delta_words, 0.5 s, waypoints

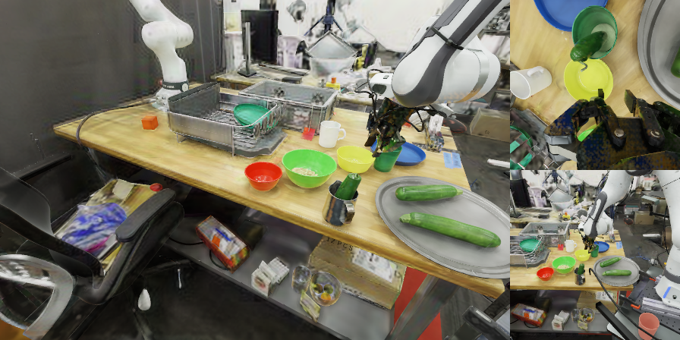R 354 337 642, -5 97 26, 19 26 -95, 36. Camera 444, 1 55 84, 100 -2 0

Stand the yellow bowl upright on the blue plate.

R left 2 down 58 away 12 tipaway 0 close 1
